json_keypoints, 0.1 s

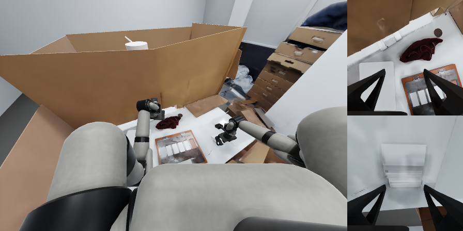R 425 -306 21, 1 0 -100, 37 -93 0, 89. L 538 191 179, 48 1 -87, 0 -100 -1, 89. Base. Camera 65 60 693, 69 1 -72, 0 -100 -1
{"right": {"points": [424.0, -305.3, 140.7, 405.0, -255.0, 20.5, 445.2, -356.1, 21.0]}, "left": {"points": [480.2, 190.3, 284.2, 538.5, 136.4, 178.9, 538.3, 245.4, 179.5]}, "base": [0.0, 0.0, 0.000]}

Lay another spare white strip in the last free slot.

{"right": {"points": [425.9, -304.8, 137.6, 406.7, -254.1, 17.3, 447.2, -355.9, 17.8]}, "left": {"points": [480.1, 190.3, 284.2, 538.5, 136.5, 179.1, 538.4, 245.5, 179.6]}, "base": [-0.1, 0.1, 0.000]}
